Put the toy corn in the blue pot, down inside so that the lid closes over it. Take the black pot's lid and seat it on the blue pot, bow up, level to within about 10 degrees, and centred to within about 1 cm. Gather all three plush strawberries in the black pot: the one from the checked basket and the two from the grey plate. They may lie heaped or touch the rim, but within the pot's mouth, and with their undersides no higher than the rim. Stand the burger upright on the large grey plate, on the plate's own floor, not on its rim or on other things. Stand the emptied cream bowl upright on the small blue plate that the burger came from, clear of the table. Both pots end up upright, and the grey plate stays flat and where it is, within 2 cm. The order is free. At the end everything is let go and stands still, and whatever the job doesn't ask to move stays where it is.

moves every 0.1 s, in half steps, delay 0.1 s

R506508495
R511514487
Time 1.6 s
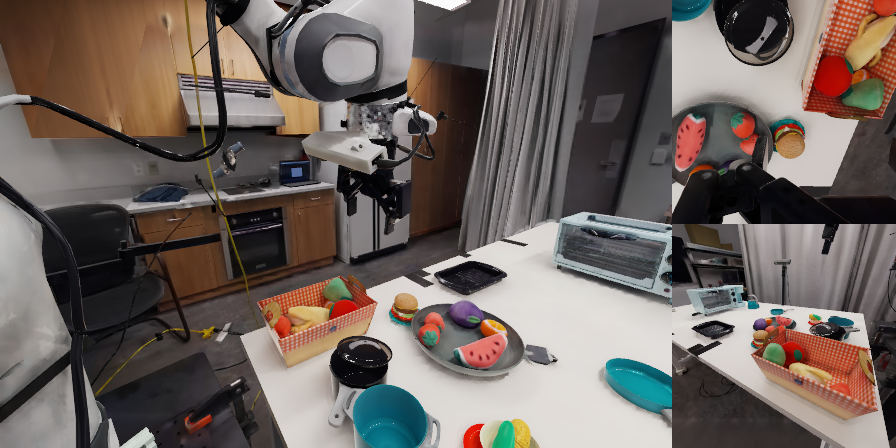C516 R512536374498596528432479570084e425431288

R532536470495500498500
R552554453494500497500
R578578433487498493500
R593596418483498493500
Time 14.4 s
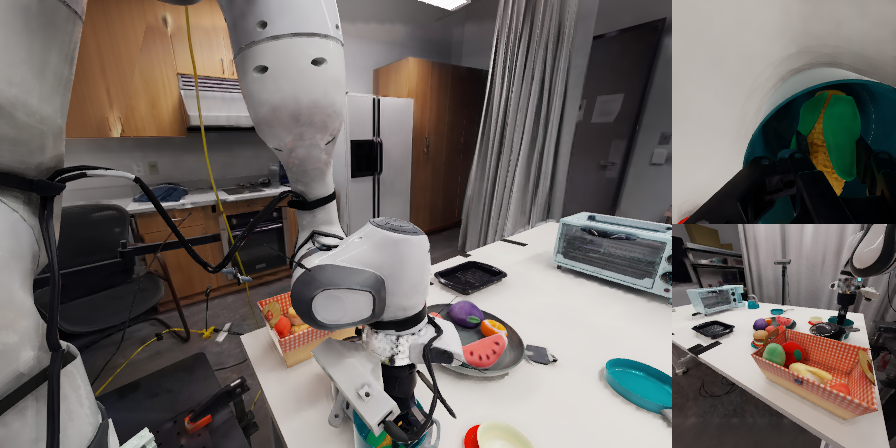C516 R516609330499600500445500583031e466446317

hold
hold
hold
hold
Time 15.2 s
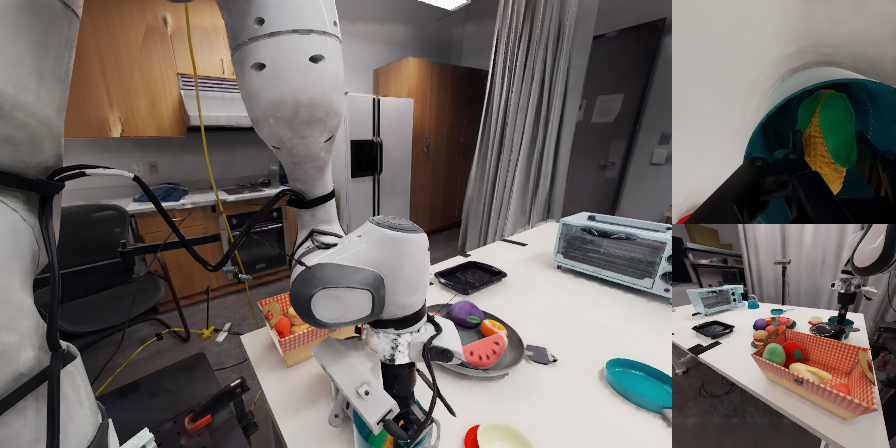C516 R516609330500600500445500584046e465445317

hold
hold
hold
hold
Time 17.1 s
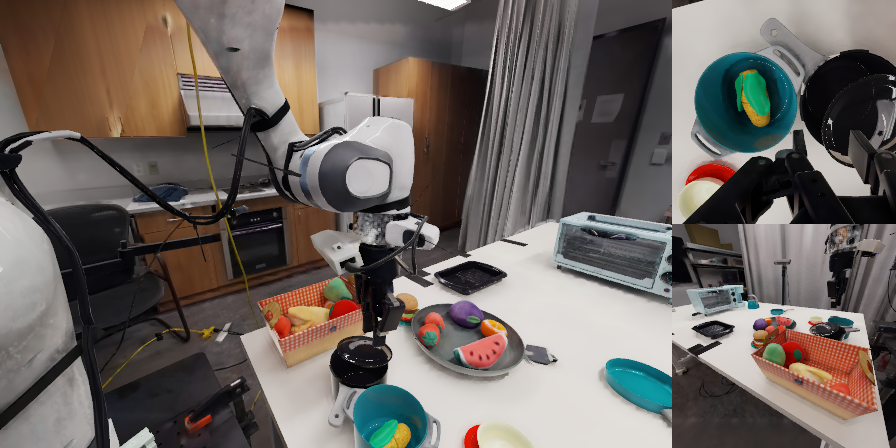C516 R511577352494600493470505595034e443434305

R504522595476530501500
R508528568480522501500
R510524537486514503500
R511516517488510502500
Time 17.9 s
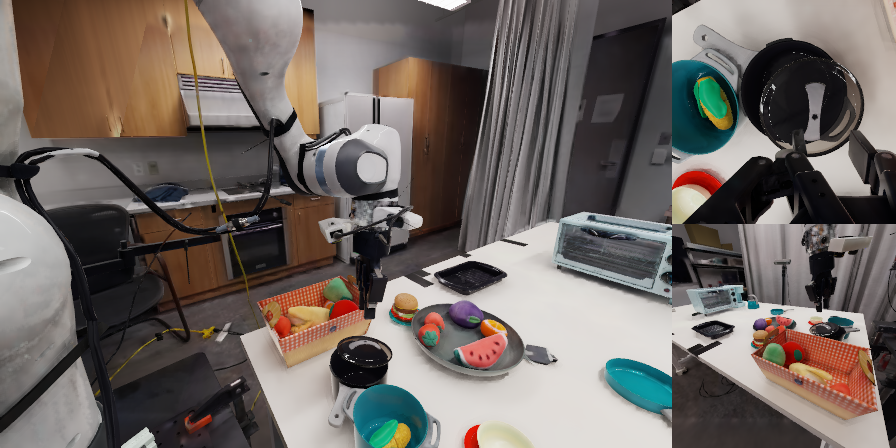C516 R510578368491598484484514598034e447438318

R505508504494504501500
R505508504
R502504504
hold
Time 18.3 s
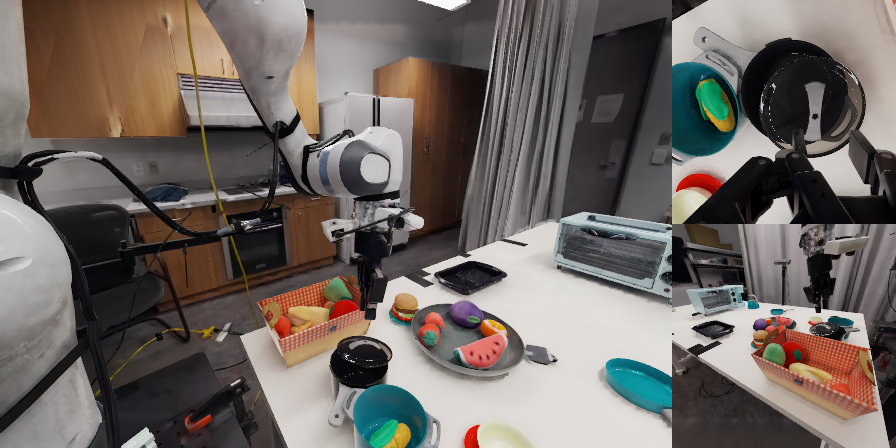C516 R511579368490598482486516598034e448439319

hold
R501496497
R500496496
R500496496
R500496496
R500496496
R500496496
R500496496
R498496496
R498498496
R496498497
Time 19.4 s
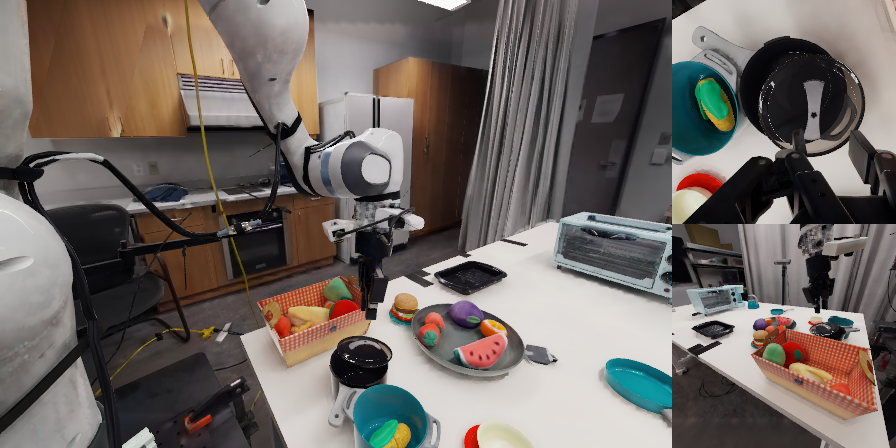C516 R511579369490598482486517598034e448439320

R496500497
R496500497
hold
hold
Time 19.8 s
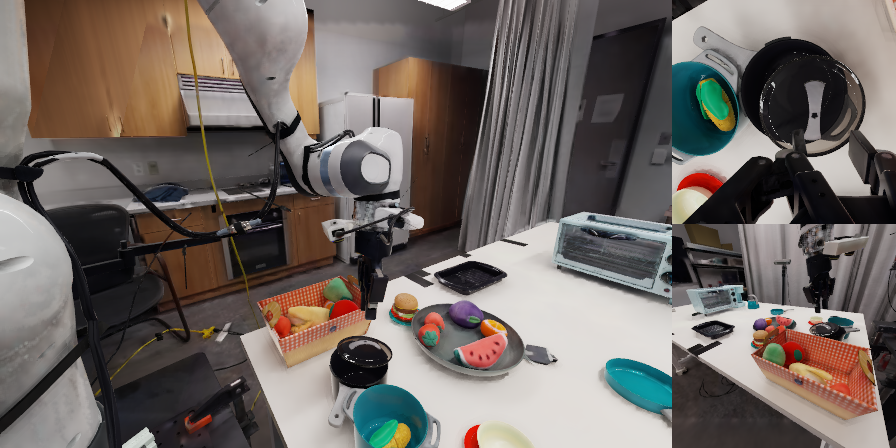C516 R511579368490598482486517598034e448439320

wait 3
R507510505
R514520510
R512544505497500499500
R509566500496500500500
R509578500
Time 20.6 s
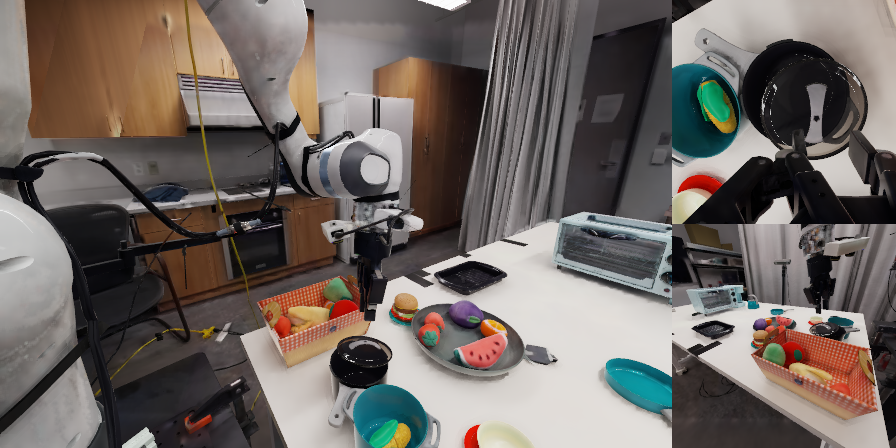C516 R510581367490598480486518597034e449440321

R509582500
R509572504
R507560505
R499546503
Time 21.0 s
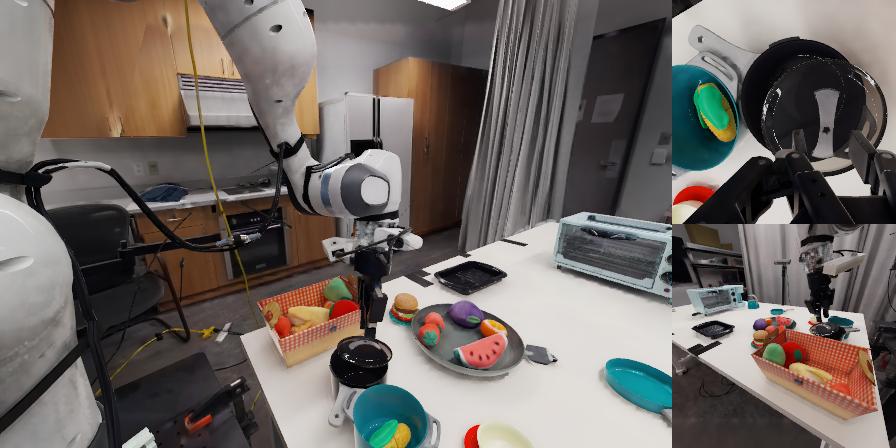C516 R511590365490597478485521597034e452442325

R490538498
R489528501
R494522505
R498516510
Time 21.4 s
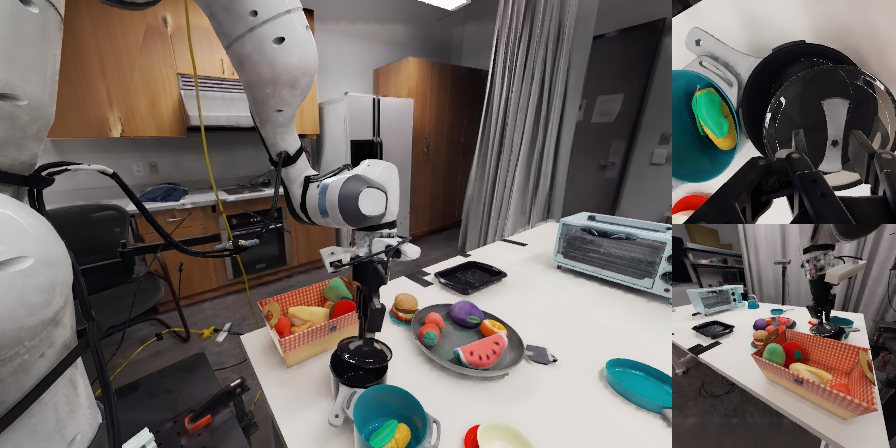C516 R509593364490597477485521597034e452443327

R500514513
R501512515
R501512515
R501512511
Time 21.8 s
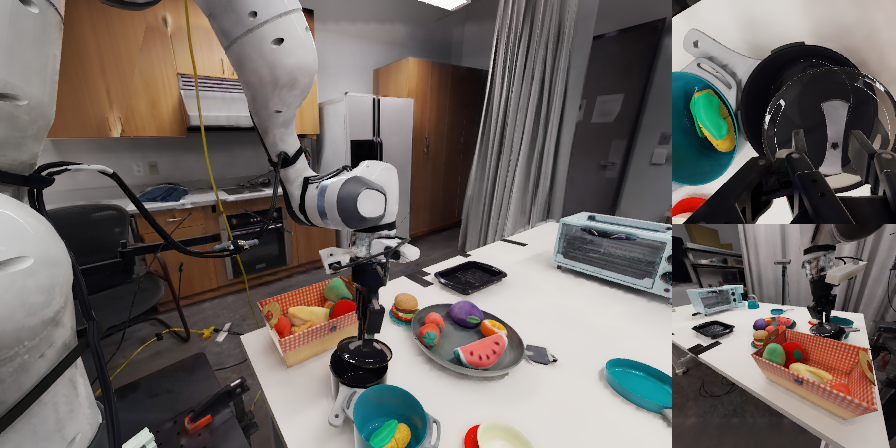C516 R509593364491597479486520597034e452443327

R501512506
R504510503
R503506501
R504502500
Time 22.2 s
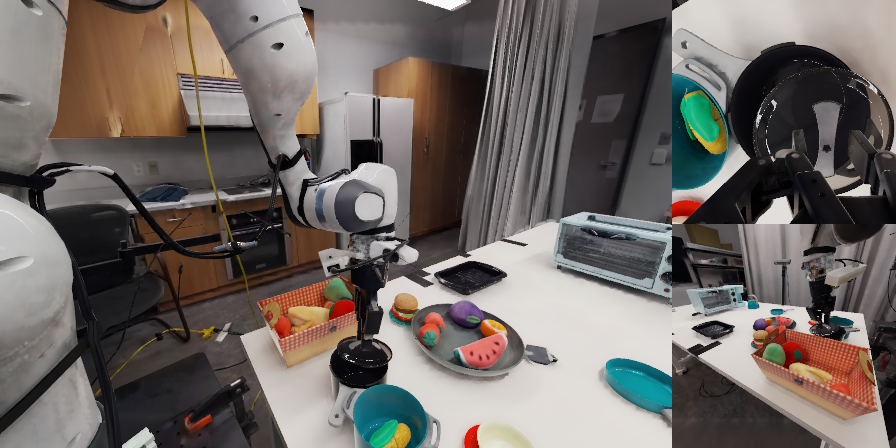C516 R509595365491597480486519597034e453444328

R504498500
R504498500
R503498501
R503496501
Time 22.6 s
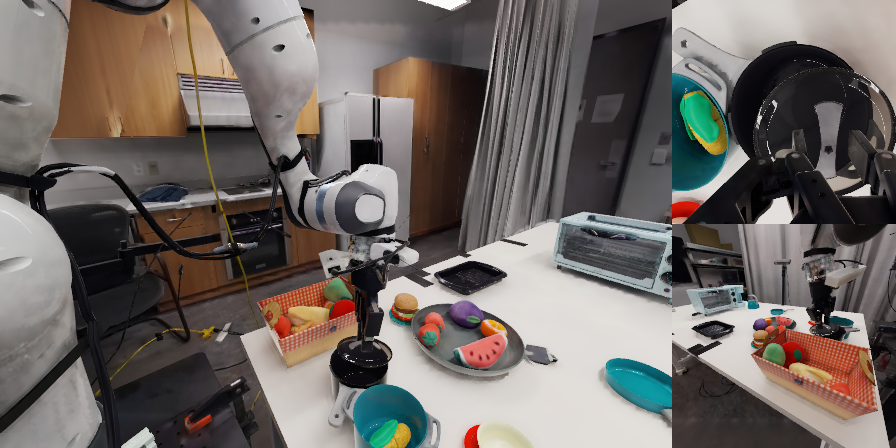C516 R509595365490597480486519597034e453444328

R501498502
hold
hold
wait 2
R500498500498502501466
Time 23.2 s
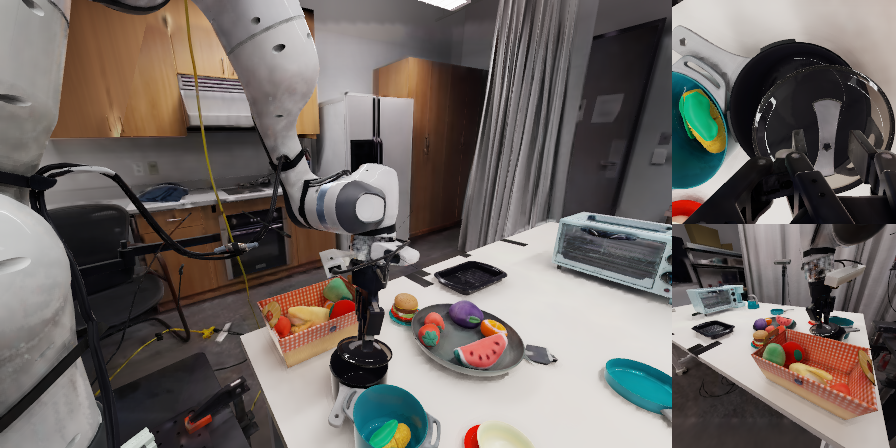C516 R509595365491598480486519597034e453444328

R500498500498502501466
R499498498498502501468
R499500498498502501478
R498500496498502501487
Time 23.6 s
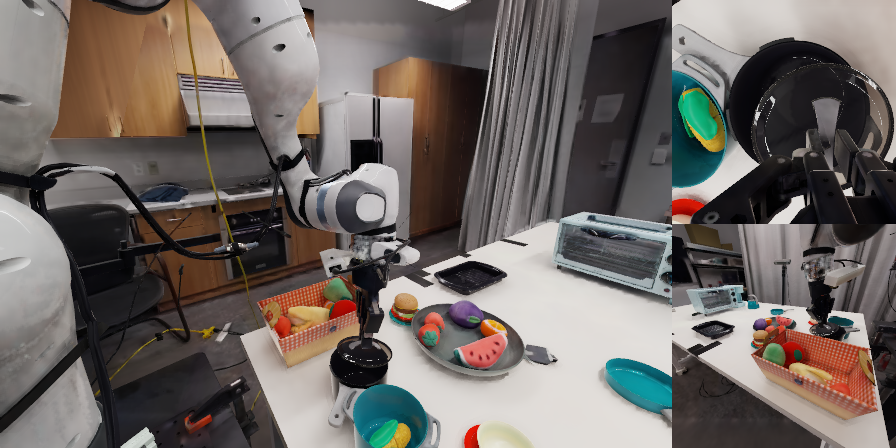C516 R510595366491598480486518597012e453444328

R498500496498502501489
R498500496498502501489
R499500498498502501489
hold
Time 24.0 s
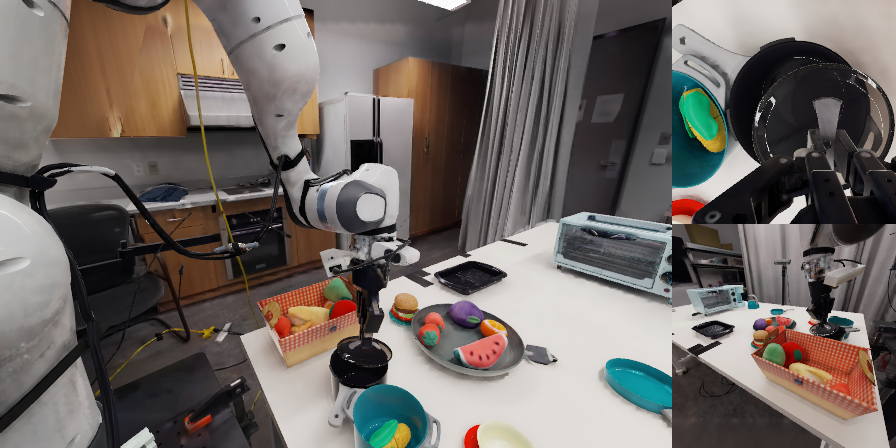C516 R510595365490597480486519597011e453444328

hold
hold
hold
R494488497
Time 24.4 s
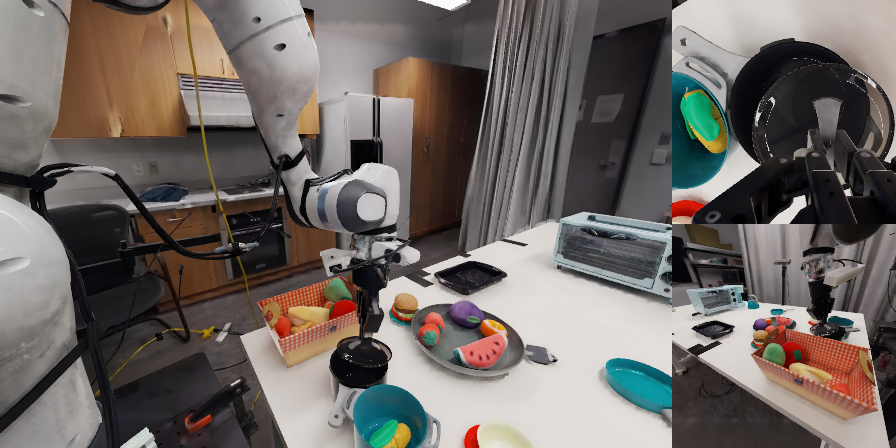C516 R509595365490597480487519597011e453444327

R489474492
R490444489
R492416489502498499490
R507414458509496495490
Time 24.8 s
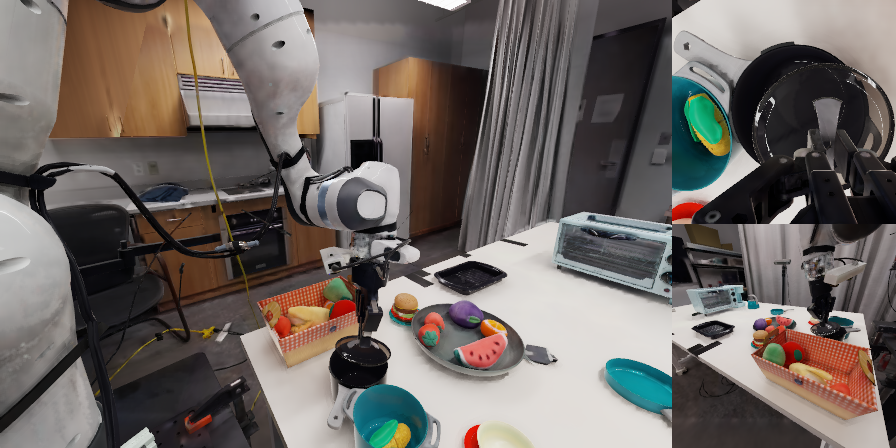C516 R509591365489597479487520597011e452442325

R518422427514494493490
R523456375523490488490
R521484340530486484490
R516508336532484483490
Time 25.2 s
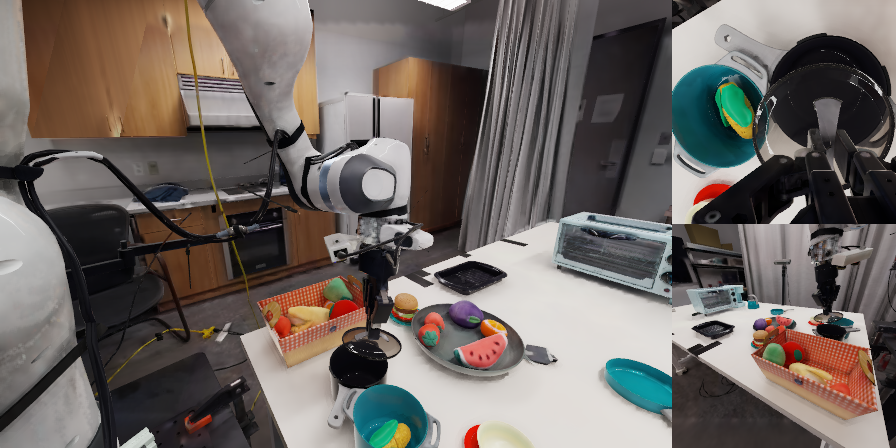C516 R514584353492599486488513598011e449438315

R506518348532484483490
R498514393525486487490
R494510431519488488490
R493500470513490491490
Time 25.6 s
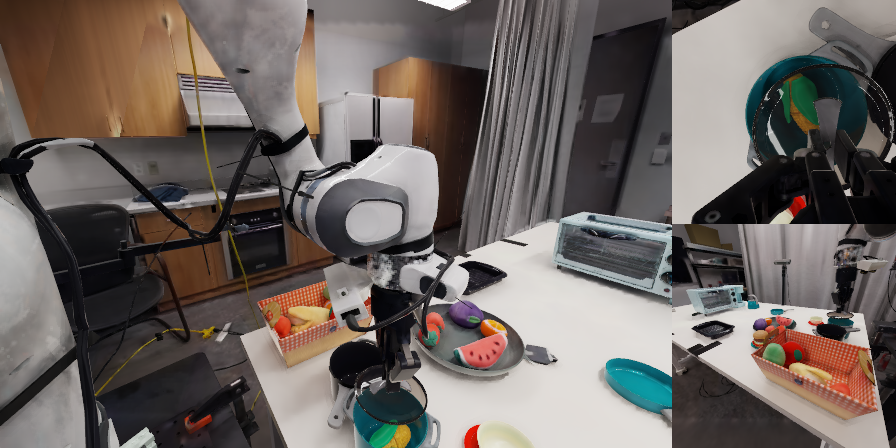C516 R516588331496600496485503599011e448435306

R495496494509490491490
R496492502507492492490
R497490504507492492490
R497490504508492494490
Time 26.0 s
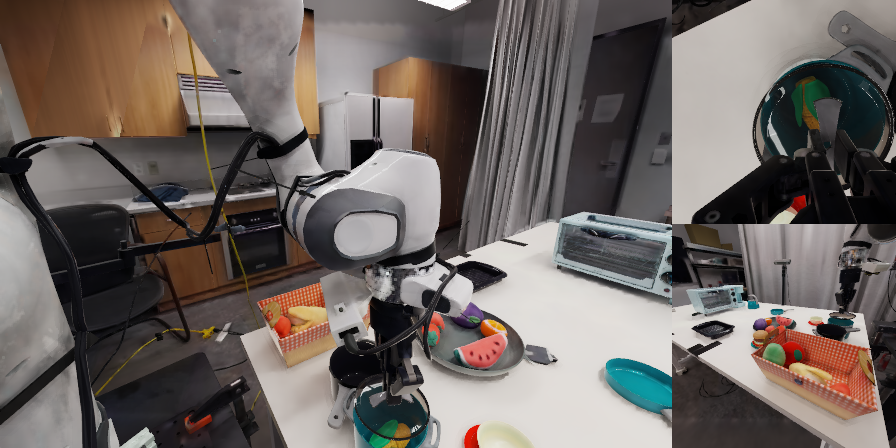C516 R516588330497600497484502599011e448435304

R495492503508492494490
R495492503506494495490
R496494500
R497496499
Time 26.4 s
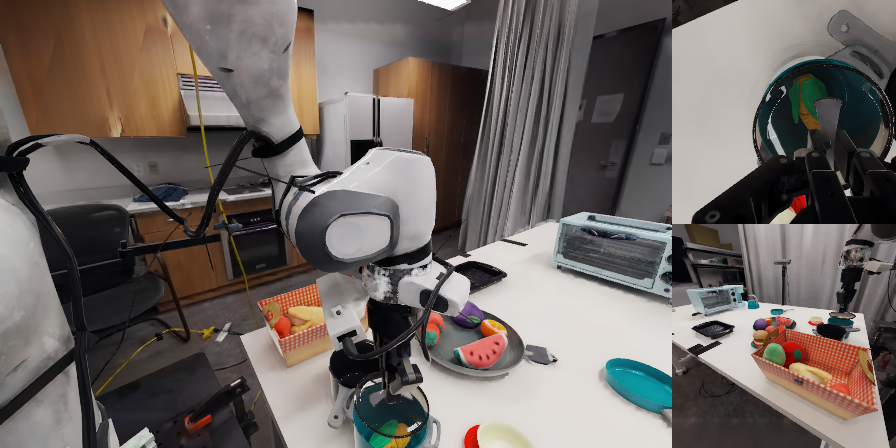C516 R516588330500600500481500598011e447435303

hold
hold
hold
R501502502
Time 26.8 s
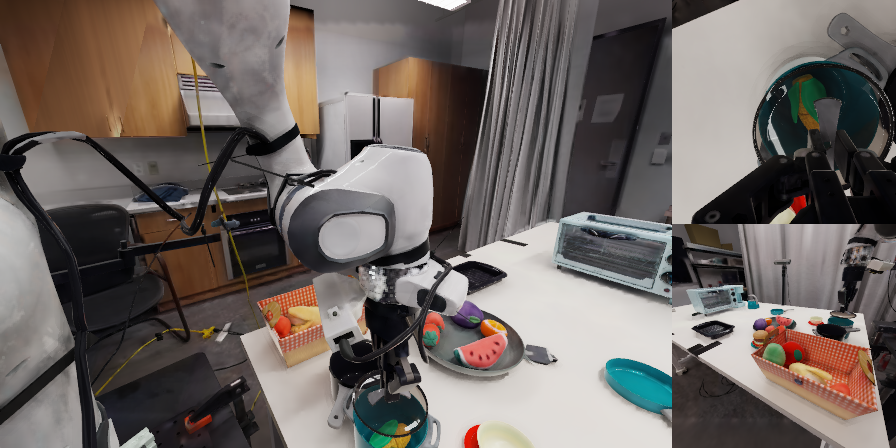C516 R515587330501600501481499598011e446434302

R501502502
R503502501
hold
R503502501
R503502501
R513514504
R523526509
R523538509
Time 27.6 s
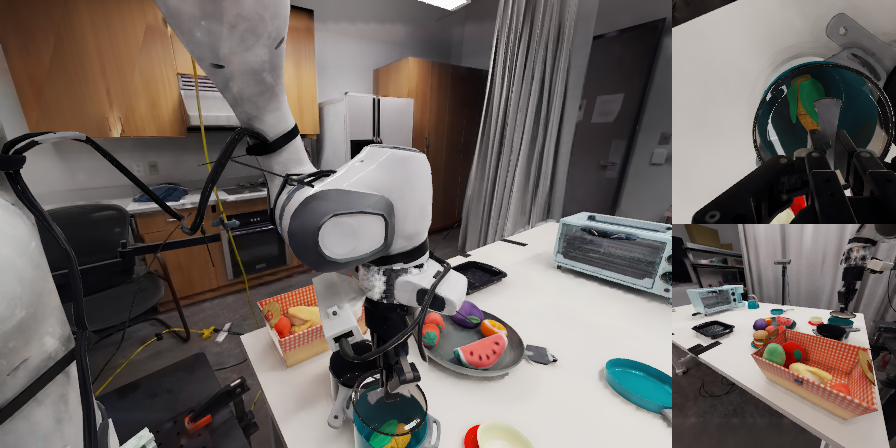C516 R516587331501600501481499598011e447435303

R520546508499500498490
R504544503
R490540498
R490526498
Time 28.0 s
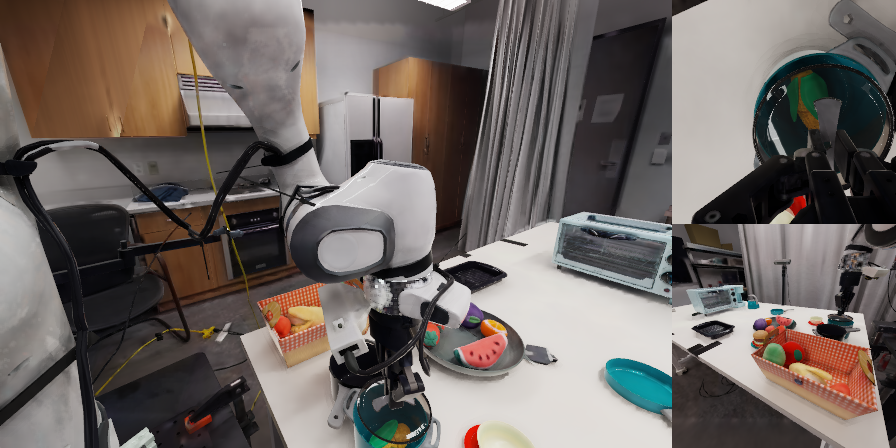C516 R517592331501600501482499598011e450436308

R493516499
R496508500
R496504502
R496504502
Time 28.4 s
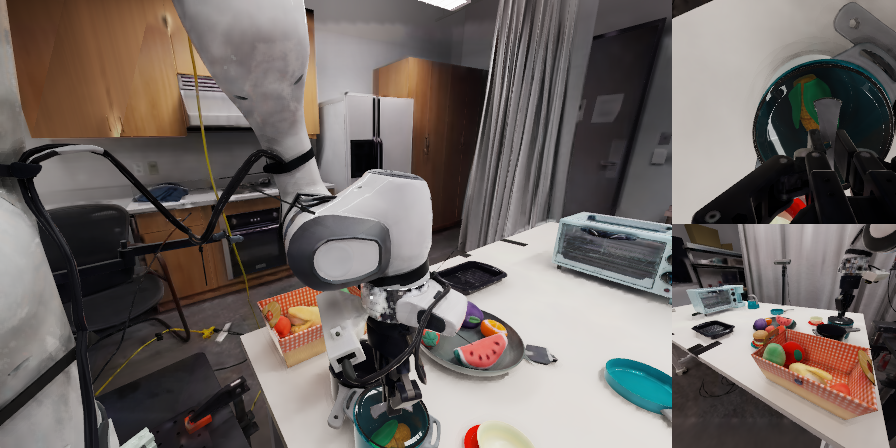C516 R517594330501600500482500598011e451437310

R496504502
R496504500
R496504497
R498502496
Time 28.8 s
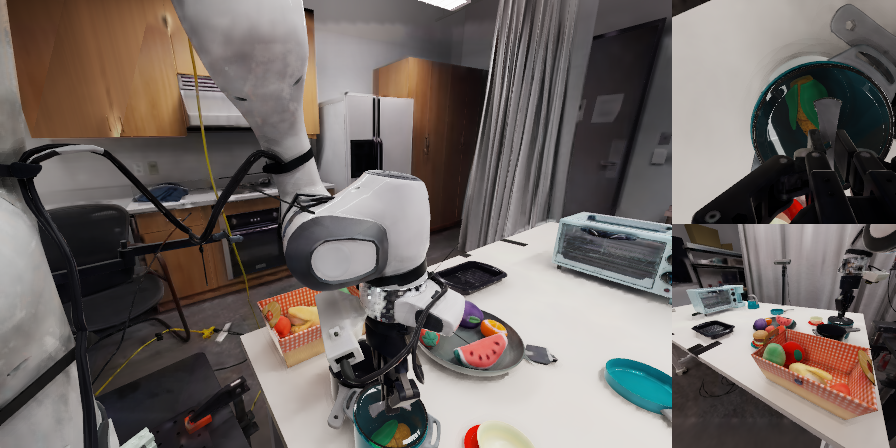C516 R516594331501600501481499598011e451437310

hold
hold
hold
hold
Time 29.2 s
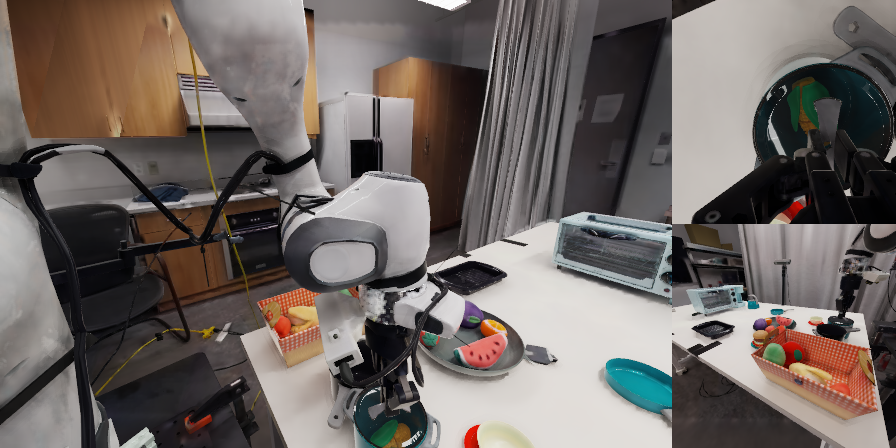C516 R516594331501600501481499598011e452437310

hold
R500500500500500500523
R500500500500500500523
R500500500500500500522
R500500500500500500514
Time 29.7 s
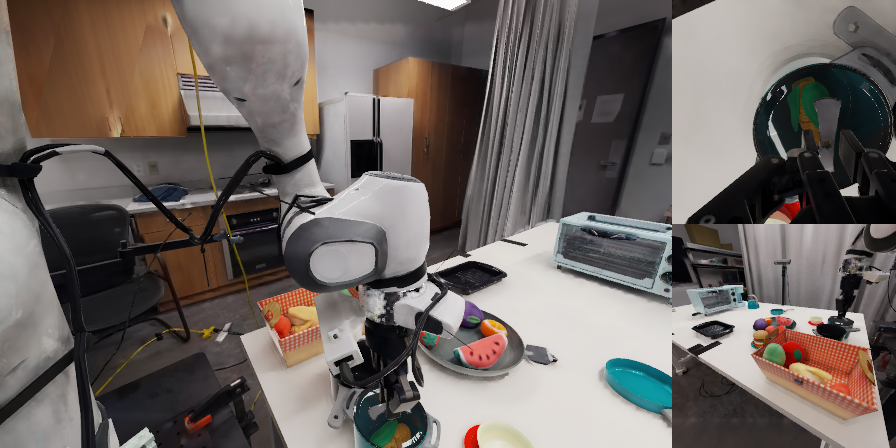C516 R516594331501600501481499598029e452437310

R500500500500500500505
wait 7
R495488498
R489474497
R503450514
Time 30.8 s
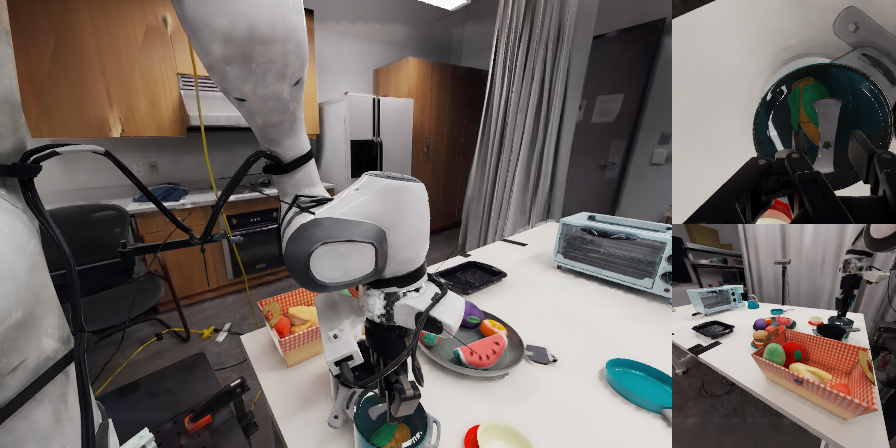C516 R516594330502600501480500598034e451437309

R512428532500504500500
R537428580502508504534
R561438617500512504534
R579462644498514505531
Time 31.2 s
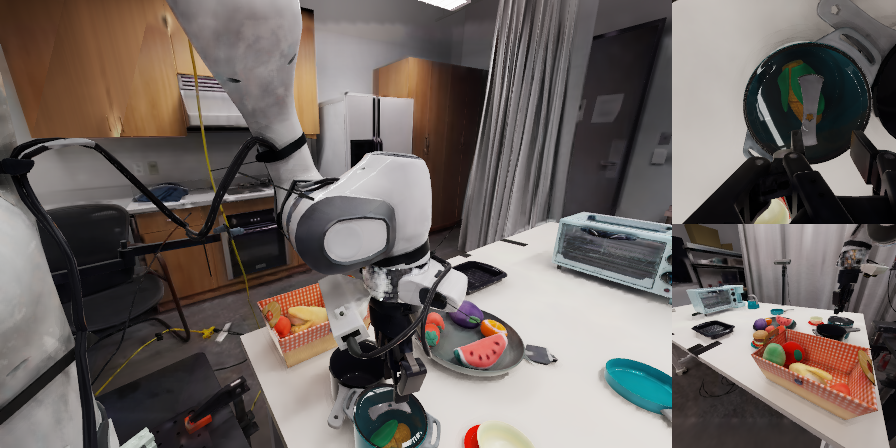C516 R521586338503600502481499598045e449436308

R587488658497516506522
R589514663495516507514
R595532665493516508505
R597544664491516509500
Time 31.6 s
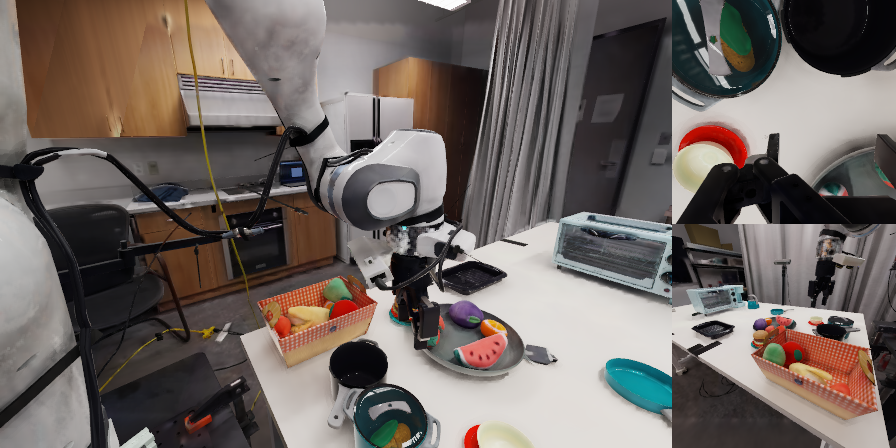C516 R533583361503600504486497599068e454441318

R601546664491516509500
R595544651492516506500
R590540643494514505500
R568530609494512505500
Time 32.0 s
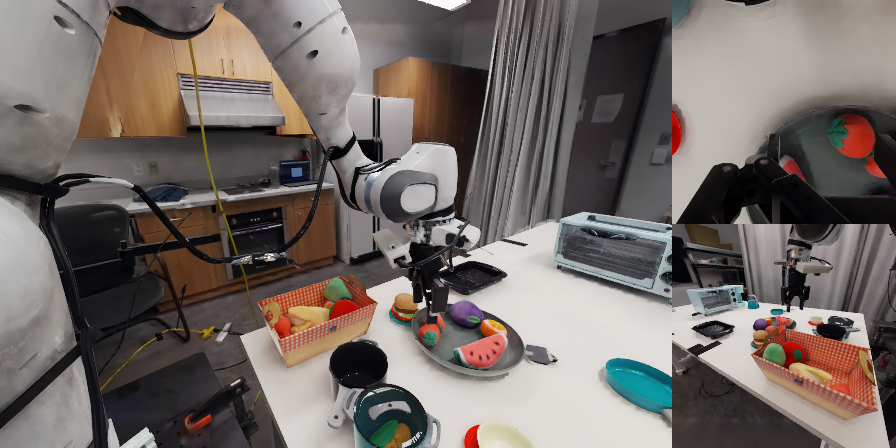C516 R546588383502600502491498600068e463452332

R551522581494510505500
R530510550496508505500
R517500529496506505500
R507494517496506505500
